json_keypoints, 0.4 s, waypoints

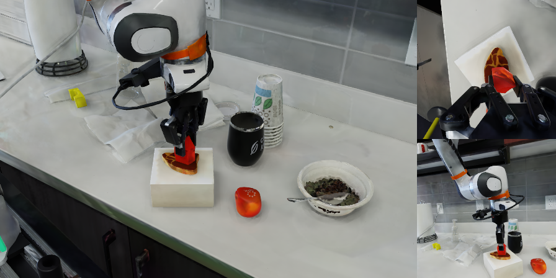R 398 -160 110, 0 0 -100, 97 24 0, 34. Camera -157 -792 687, 58 59 -55, 72 -70 1
{"arm": {"points": [398.2, -159.8, 230.3, 371.7, -166.9, 110.4, 424.3, -153.7, 110.2]}}

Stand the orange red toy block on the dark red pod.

{"arm": {"points": [396.2, -161.2, 231.3, 350.4, -173.2, 111.4, 441.5, -150.3, 111.2]}}
